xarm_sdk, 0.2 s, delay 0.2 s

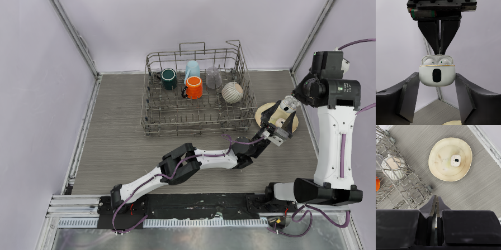R 288 -356 354, 66 -30 -69, -59 -77 -23, 2. L 257 -316 317, 50 -57 65, -58 -78 -24, 54. Camera -172 10 941, 51 2 -86, -1 -100 -3
right.set_servo_cartesian([288.1, -356.1, 354.1, -161.7, -43.0, -50.3])
right.set_gripper_position(21)
left.set_servo_cartesian([256.6, -316.0, 316.5, -20.4, -46.2, 158.7])
left.set_gripper_position(517)

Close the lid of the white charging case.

right.set_servo_cartesian([273.4, -347.0, 359.6, -161.9, -42.4, -49.6])
right.set_gripper_position(13)
left.set_servo_cartesian([259.0, -314.1, 319.2, -20.3, -46.0, 158.9])
left.set_gripper_position(414)
